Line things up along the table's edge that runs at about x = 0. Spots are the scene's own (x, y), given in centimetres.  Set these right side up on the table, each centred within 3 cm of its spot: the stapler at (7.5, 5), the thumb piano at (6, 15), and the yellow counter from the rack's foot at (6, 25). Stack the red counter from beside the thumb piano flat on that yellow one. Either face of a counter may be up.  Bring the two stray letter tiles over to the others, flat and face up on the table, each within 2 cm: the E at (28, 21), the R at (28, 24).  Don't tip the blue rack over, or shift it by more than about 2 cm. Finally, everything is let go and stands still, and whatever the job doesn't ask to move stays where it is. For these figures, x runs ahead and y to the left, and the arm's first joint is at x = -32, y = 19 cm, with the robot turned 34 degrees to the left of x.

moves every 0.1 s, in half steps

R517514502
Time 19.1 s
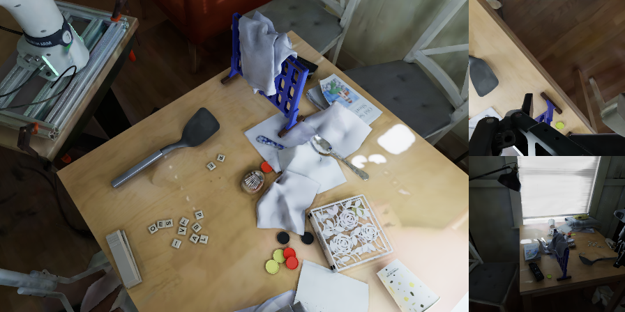C563 R446629438510599490501510599088e321545443

R535528507
R570558513500504500468
R601582518500508500468
R626606522497534501471
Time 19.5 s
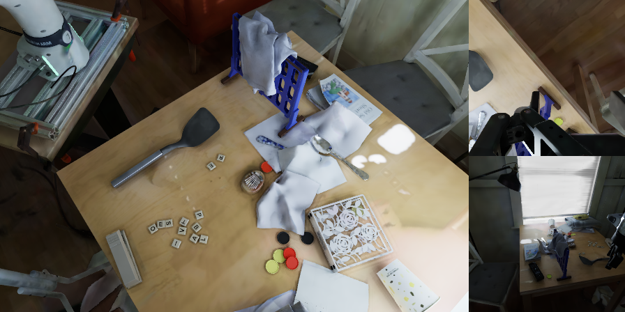C563 R453636439512599489503510599070e331540443

R644618522495558504481
R650616523494580504491
R653612526493590501500
R647602528495594497500
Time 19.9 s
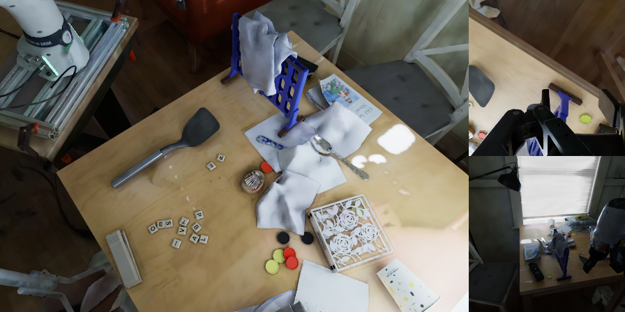C563 R470652441507598480539516591056e359532445

R614574522497570496500
R612570523496572494500
R610566518494576490500
R588550511493562492500
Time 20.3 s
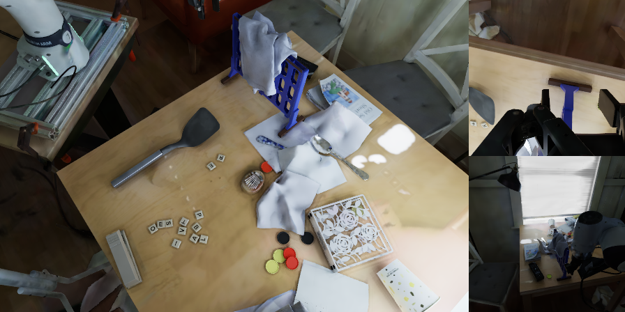C563 R483662444503597475569516571056e384533438

R593560512493570492500
R599566504489578490500
R612574501484590487500
R625586497481596484500
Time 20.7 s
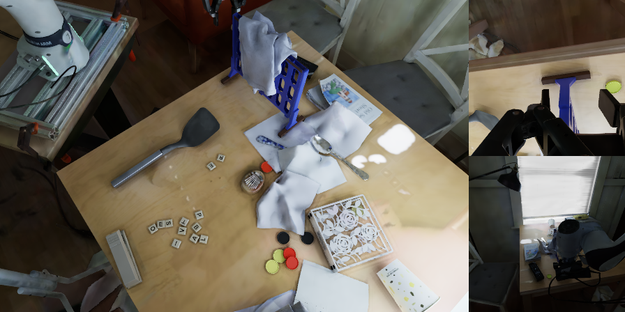C563 R495670444499595470591513539056e403540432

R635594490478598482500
R642598478476592481500
R647600472476586481500
R629584472479568485500
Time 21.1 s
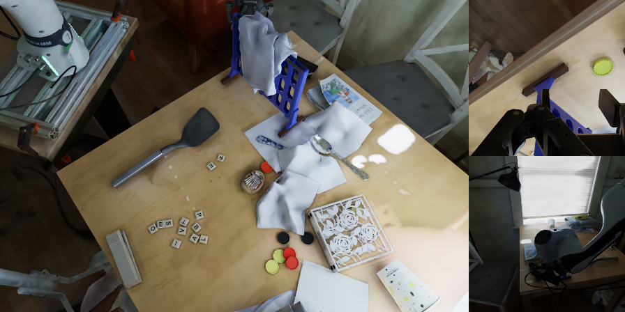C563 R512683442493593463600506495056e422554431

R612570474482552486500
R579542482488532492500
R553520489491518495500
R533502492492510498500
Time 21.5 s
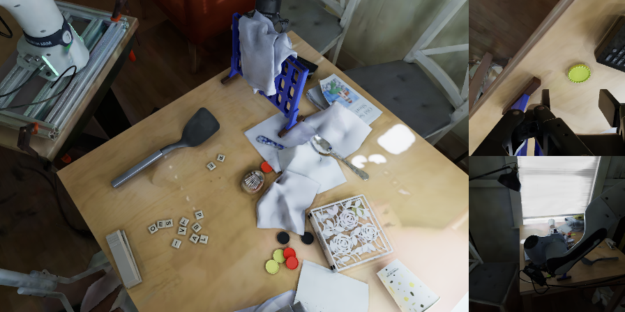C563 R521691440490592461598501478056e432565432

R522494493492506498500
R514492494494504499500
R512494495494502499500
R510496494
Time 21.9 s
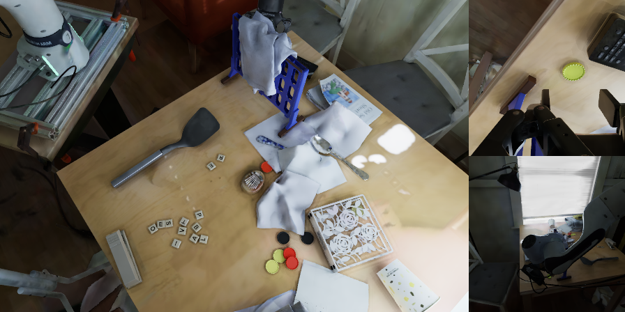C563 R523690439490591460597501477056e433566433

R506500496
R504502497
hold
hold
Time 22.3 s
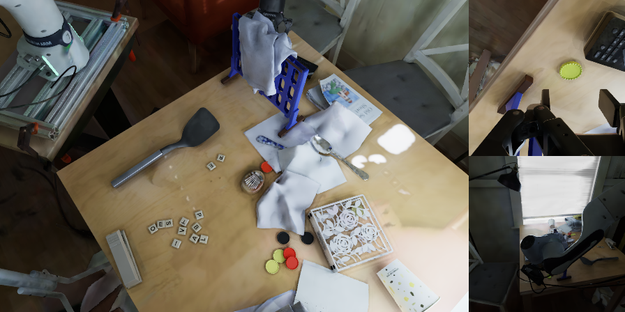C563 R524690439490590459597500476056e434567433

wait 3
R501520494
R502540487
R504564479
R509582478
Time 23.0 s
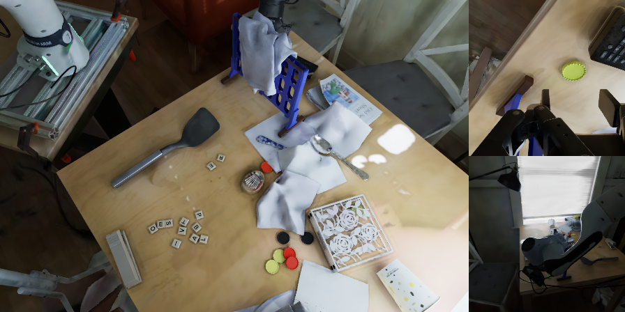C563 R523695436488590458597501476056e435569433

R511578483
R513566488
R513546493505498496500
R513530497503498495500
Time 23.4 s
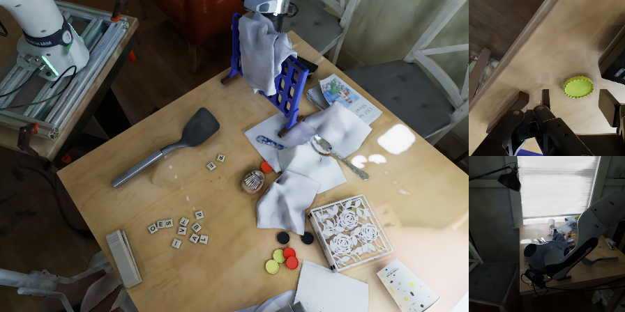C563 R523704433488590457597502476056e438574432

R512520499503498495500
R511516501503500495500
R510516503505500496500
R510516503505498496500
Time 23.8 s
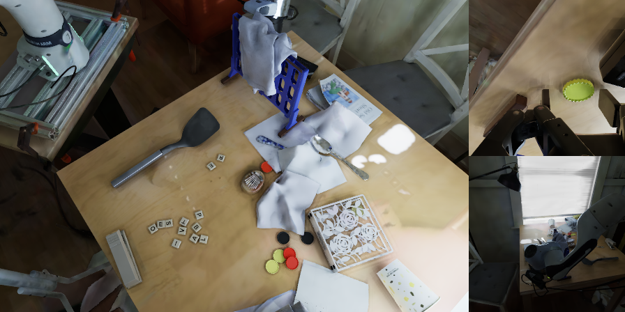C563 R523705432488589457597502476056e438575432

R510516503505498496500
R510514503505498496500
R509514505505498496500
R509516505505498496500
R507516504505498496500
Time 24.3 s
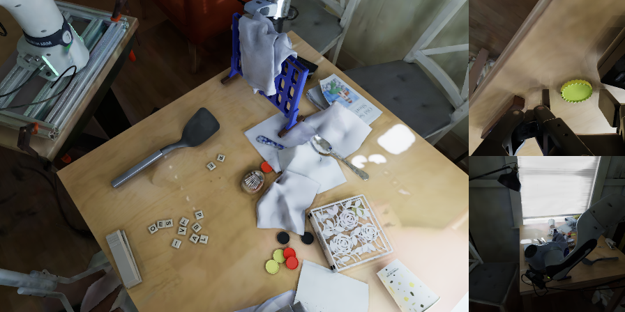C563 R524706432489590457597501476056e438575432

R504516505
R501514503
R498514504
R496514503
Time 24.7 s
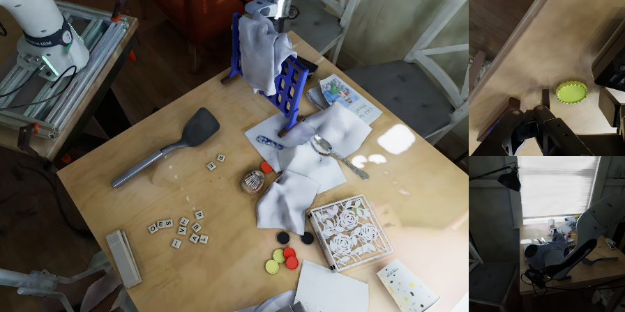C563 R524706432490590458597500476057e438575432

R495514504
R495514504
R495514504
R495514504
R495514504
R495514504
R495514504
R495514504
R495504504
R495496504
R495496504503500499460
R495496504503500499460
R494498504503500499460
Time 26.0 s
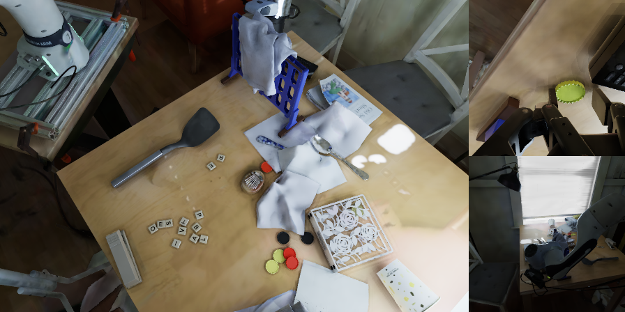C563 R525705433491590458597499477038e438575432

R491500500502500501460
R489500499502500501468
R489500499502500501470
R489500499502500501470
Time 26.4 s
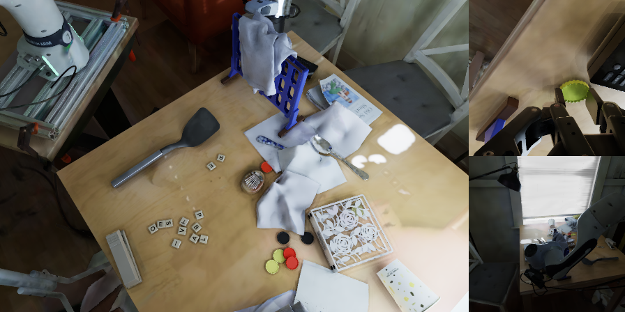C563 R525705433491590458597499477030e438575432

R489500499502500501470
R489500499
R489500499
R489500499
R489500499
R489500499
R489500499
R489500499
R489500499
R489490503
R491480509
R494452521
R497426532
R498410539
R494400538
R486418527499502506490
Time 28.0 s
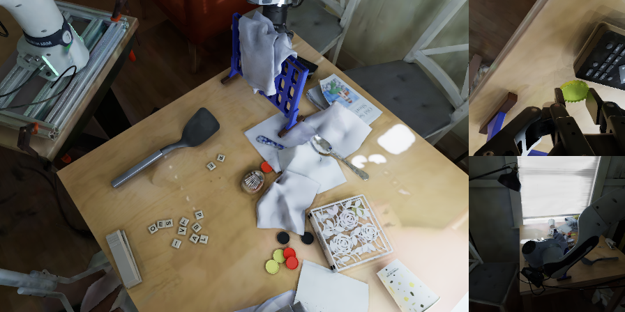C563 R528698437494591459597497477030e437572434

R481438515500502509490
R478458507500502509490
R479470502500502509490
R479472502500500509490
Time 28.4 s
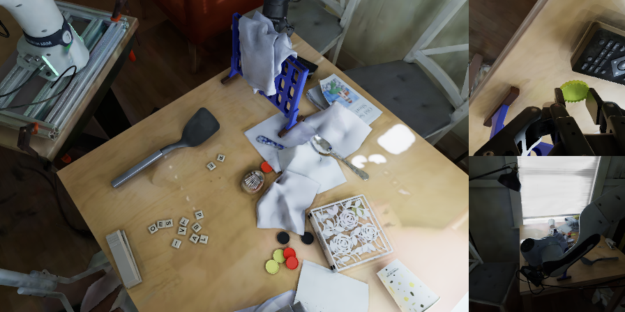C563 R528695439493591459597497477030e436570434

R479472502500500509490
R483474503501500507490
R489478503
R493486501
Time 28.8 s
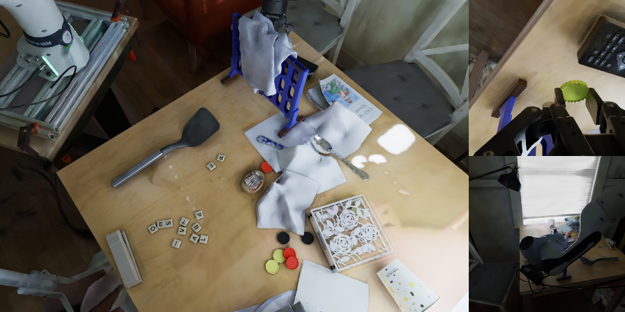C563 R526691439490591459597500477030e435569435

R496496500
R496504498
R498506499
R501506498
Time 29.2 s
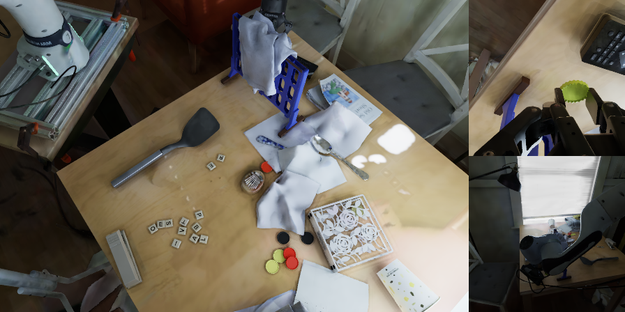C563 R525691439490590459597501477030e434568435

R503504499
R504502500
R504502500
R504502502
R504502502
R504502502
R483500507
R461500511501502498490
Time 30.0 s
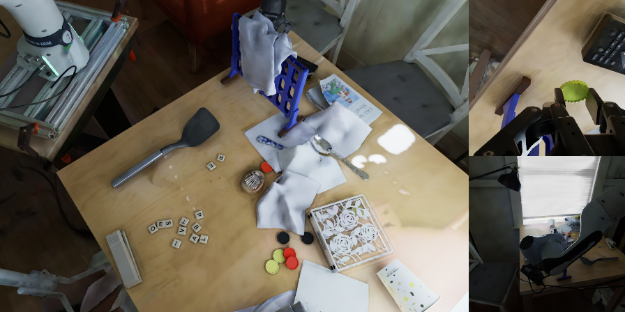C563 R524691439489590459597501477030e434567434

R415496522501506498490
R377490529500510496490
R341482534500512496490
R317476532500514496490
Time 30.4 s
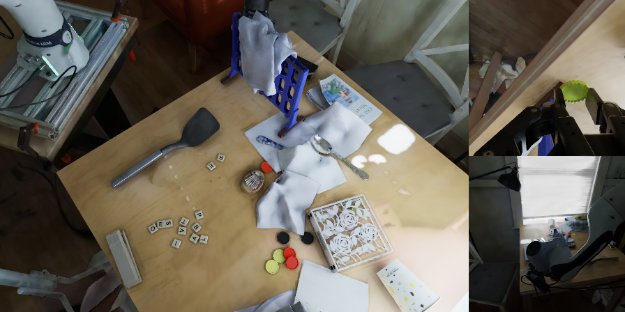C563 R509692444487591460597502474030e428560435

R305472508500516496490
R299472485498518495490
R314474438498520495490
R328478401499522493490
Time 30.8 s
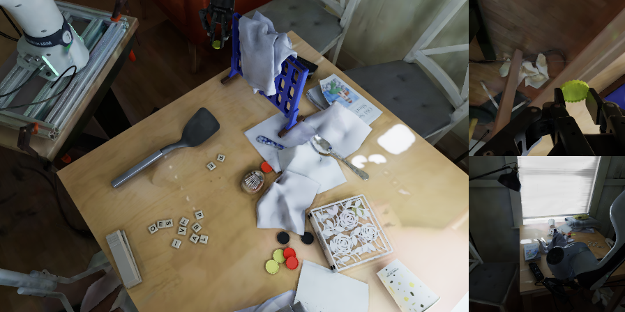C563 R483690443484590460595503467030e415547435

R357482366501524494490
R378486343502524492490
R395488336502524492490
R406488337501520494490
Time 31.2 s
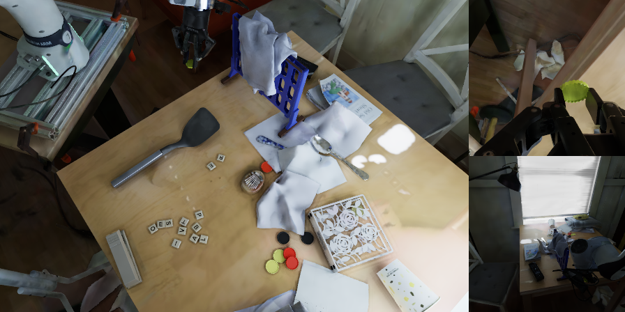C563 R464690420479590463589502455030e402540430

R412490338500516496490
R416490340498514495490
R418492339498512495490
R418494339498510495490
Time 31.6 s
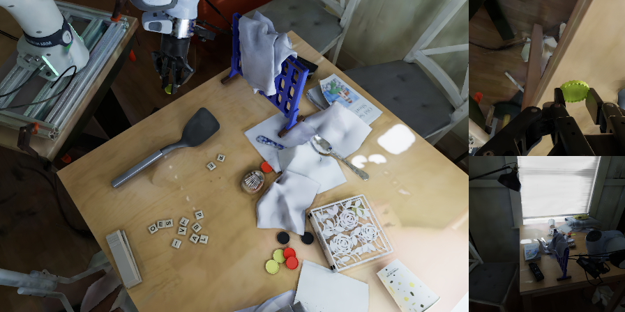C563 R451689396475590465584502446030e395537425

R418502339500508496490
R419512342500508496490
R435536368500506496490
R449560393
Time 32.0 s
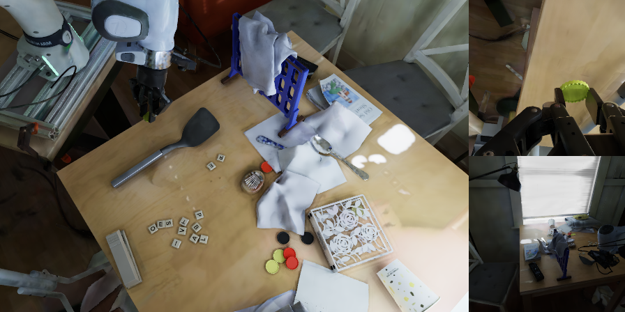C563 R438691373474591466581501441030e392537419

R475572435
R492578467
R509568482e573540472
R518554487e567536483
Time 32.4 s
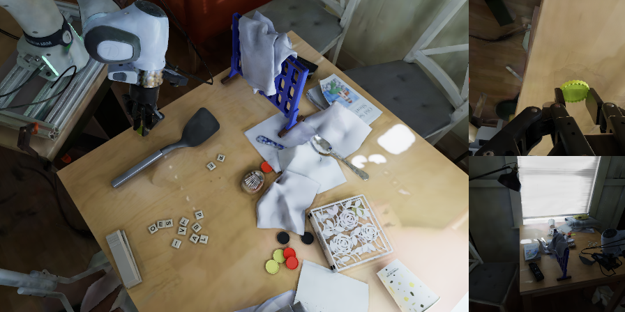C563 R433700369475591468581502441030e397540413

R522540484
R522530484494500499490
R520522483494500499490
R518518482495498497490
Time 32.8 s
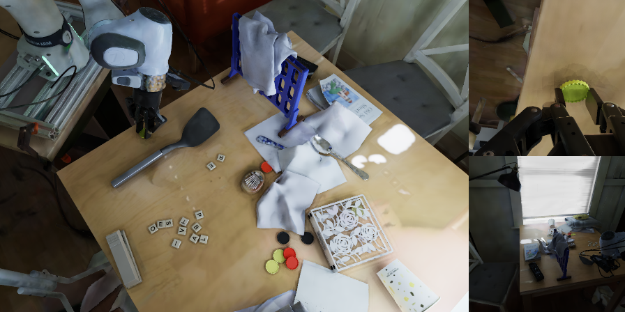C563 R434703369474591468580502441030e402542412

R516514481495498497490
R514512482495498497490
R513510484495498497490
R514510485
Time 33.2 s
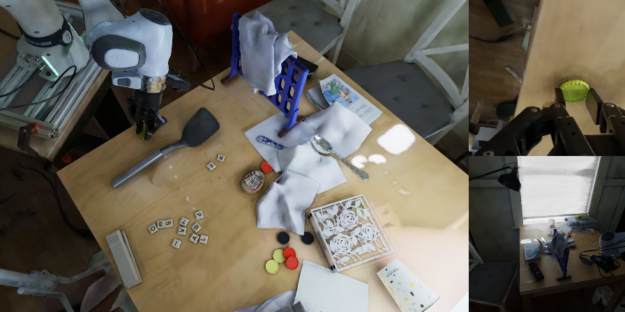C563 R434704368474591468581502441030e403543412

R516510486
R514508487
R509508491
R505504496
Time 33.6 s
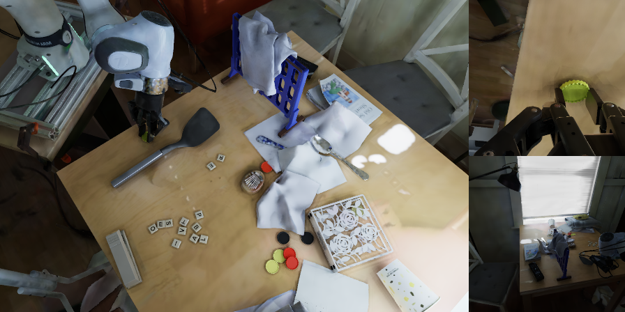C563 R436705367475591466581500441030e404544412

hold
hold
hold
hold
R499498502500500500524
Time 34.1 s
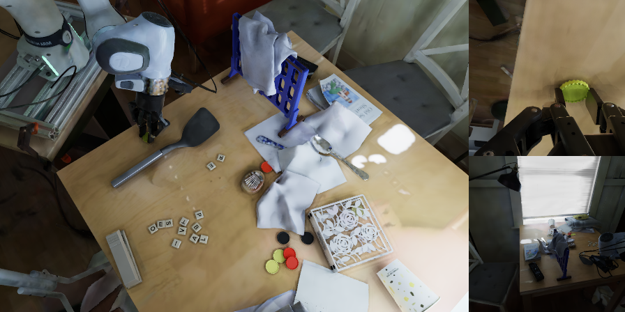C563 R436705367475591466581500441030e405544412

R499496502500500500524
R499496502500500500524
R499496502500500500516
R501490503500500500506
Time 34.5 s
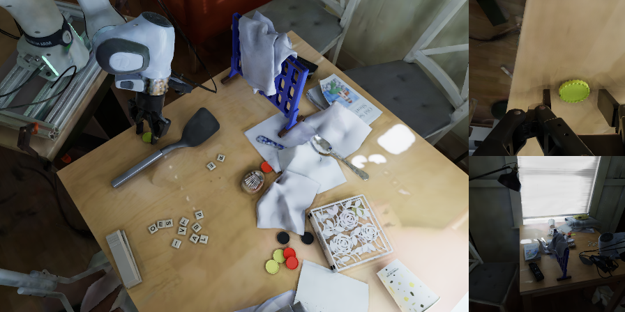C563 R436705367475591466581500441054e405544412

R504484506
R510458516
R516434526
R551412515505502498516
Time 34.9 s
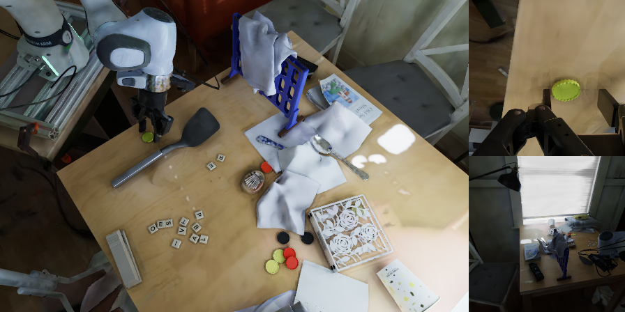C563 R439702368477591465581498441056e403543413

R578400502508502497516
R611414471514502494514
R632436444518500491500
R644464425523502489500
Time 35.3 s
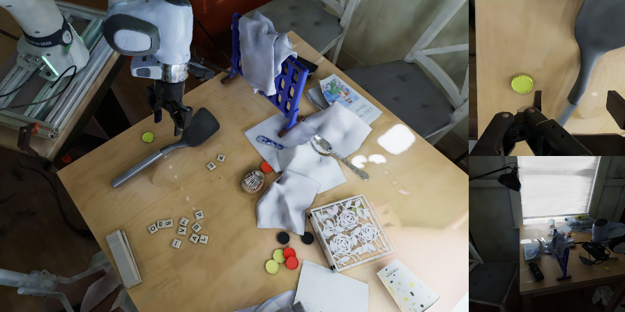C563 R457689364484594471580495440071e399540415

R647486414528502490500
R653504412530502490500
R659514413532502490500e586578427
R664518416532500490500
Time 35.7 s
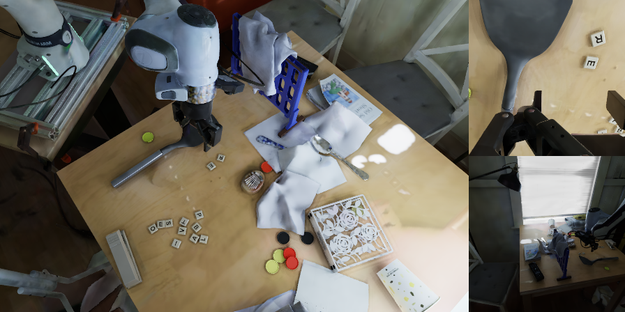C563 R478685350492598482578495438071e406546408

R670516418533500488500
R666514425531500489500
R663512428530500490500
R636512444526498493500
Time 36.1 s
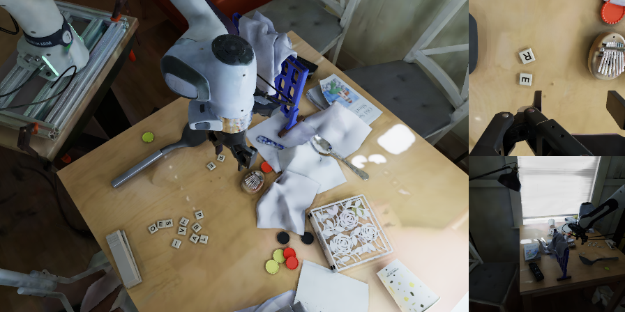C563 R500685337498600491577496436071e416558399

R614512457522498496500
R578512479517498497500
R549510496516498499500
R529506508514498498500
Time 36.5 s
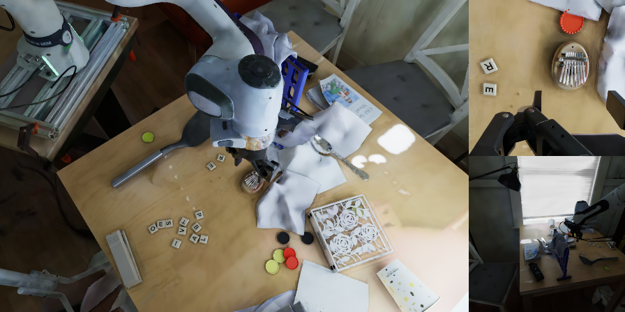C563 R510687332500600494577496436071e421567394

R518502514513496500500
R511498514513496500500
R507498517513496500500
R506498514512498499500
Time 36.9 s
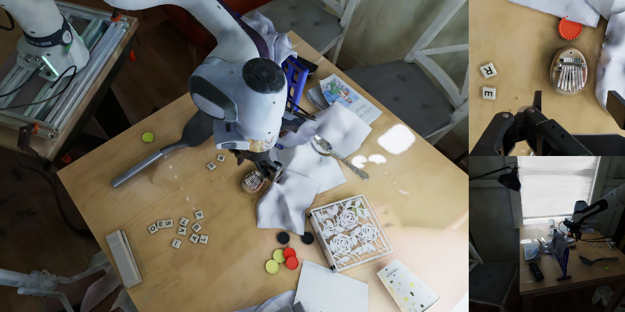C563 R512687333500600498577499437071e422569393

R504500509507498499500
R502502505
hold
hold
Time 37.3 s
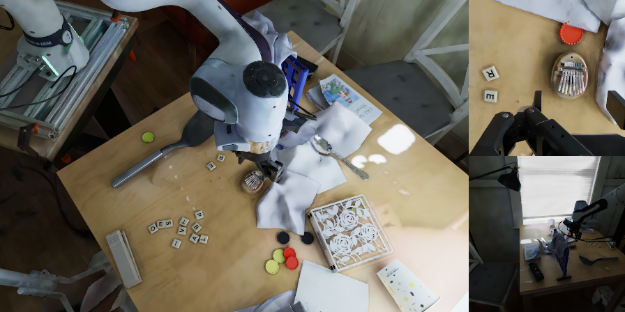C563 R512687333500600500578500437071e422570392

hold
hold
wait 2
R504522497500502500505
R511546497500502500505
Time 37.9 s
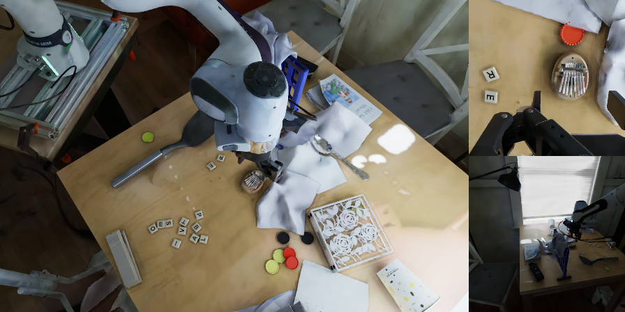C563 R512688334500600501578501437074e422570392

R512574495
R514594494
R517586493
R518572491495504497500
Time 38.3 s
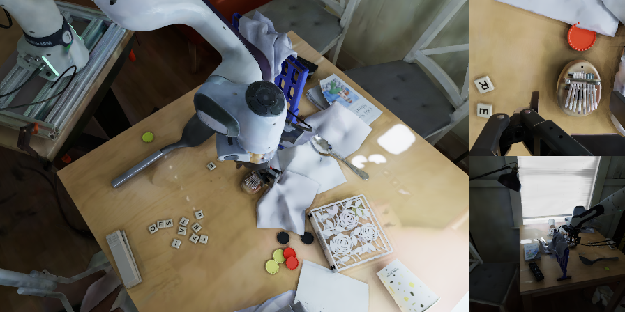C563 R512699334498600502578503437076e425576390

R516548490496504495500
R516530490493504496500
R516516490493504496500
R513512491493502496500
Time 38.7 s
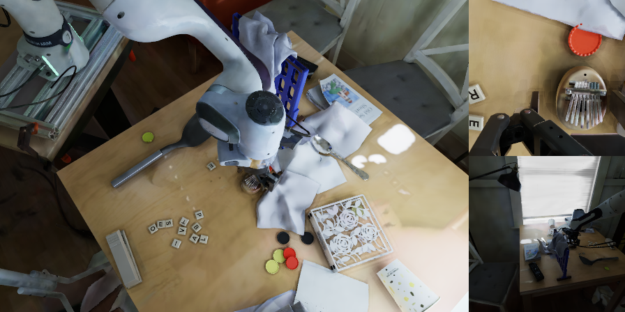C563 R512704334498600503578503437076e426580389

R513510491495502497500
R512510490495504497500
R511508492495504497500
R509508491495504497500
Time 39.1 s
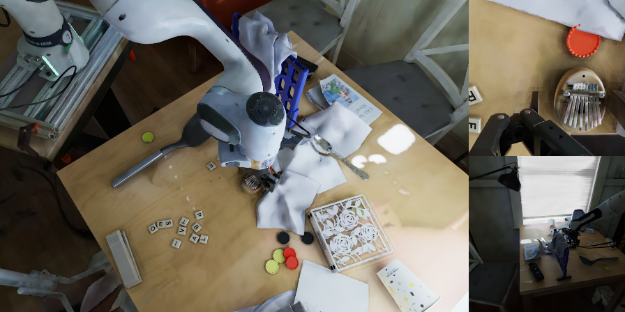C563 R513705334499600503578503437076e426581389

R508506493495504497500
R508506493495504497500
R508504493495502497500
R505504496
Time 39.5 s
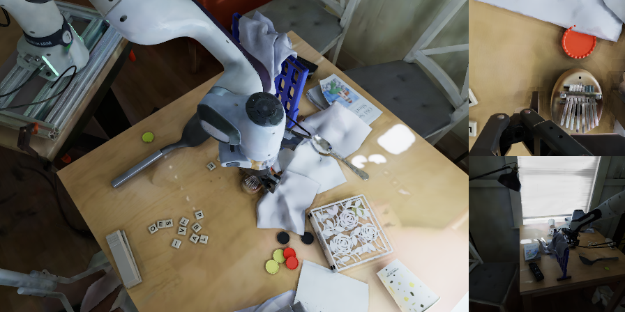C563 R514706333500600501577501436076e426581389

R502502496
hold
hold
hold
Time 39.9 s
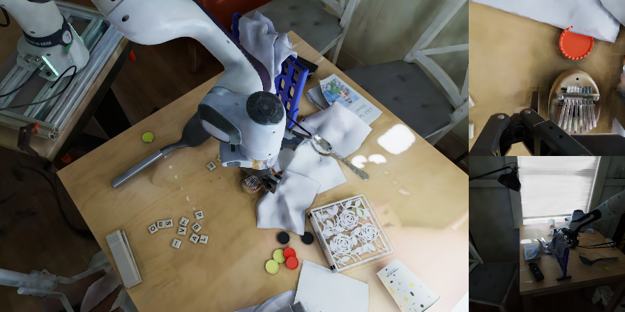C563 R514706333500600500577500436076e427581389

hold
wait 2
R497500501500500500460
R497502501500500500460
R497502501499500502460
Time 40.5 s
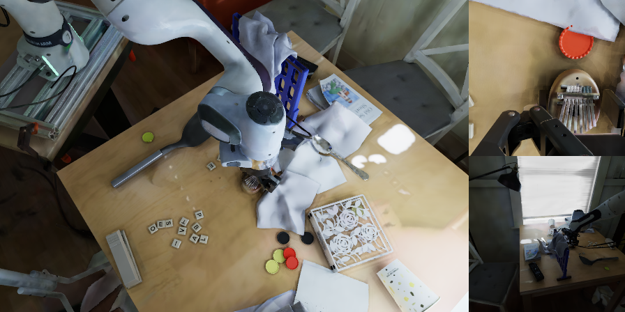C563 R514706333500600500577500436057e427581389

R497502501499500502460
R497502501499500502460
R497502501500500500460
R497502501500500500460
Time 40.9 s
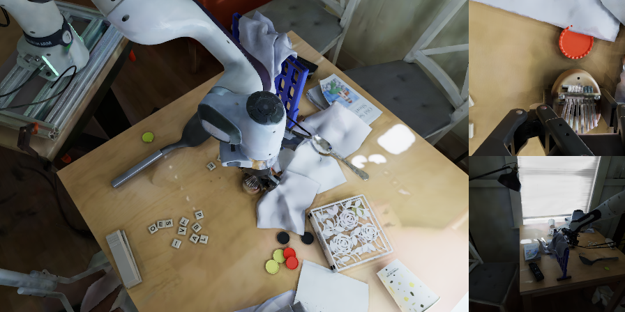C563 R514706333500600500577500436052e427581390

hold
R497488501
R497476501
R497442501
R497406501
R495390502
R489386508
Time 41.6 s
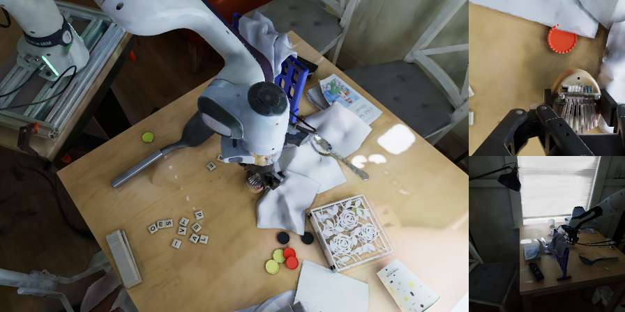C563 R516697331502600498577497436052e426578390

R482416513
R480448517504500505490
R480474517504500505490
R482488518504500505490
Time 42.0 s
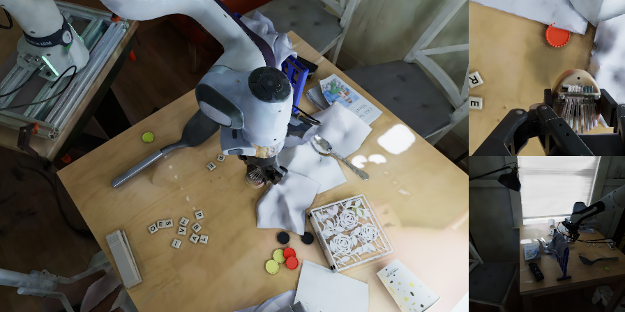C563 R516690331502600498577497436052e424573392

R483490516504500505490
R486486513504500505490
R489484512
R494484508
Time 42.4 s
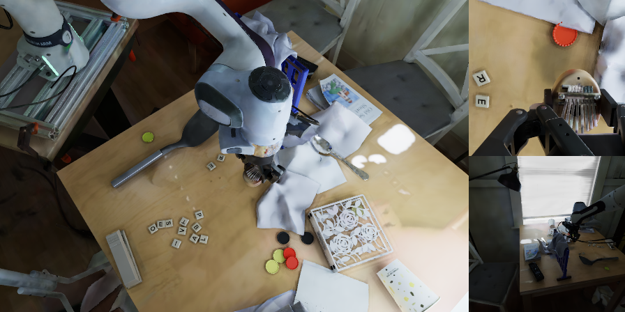C563 R514689332500600499577500436052e423573392

R496490507
R500496504
hold
R502504501
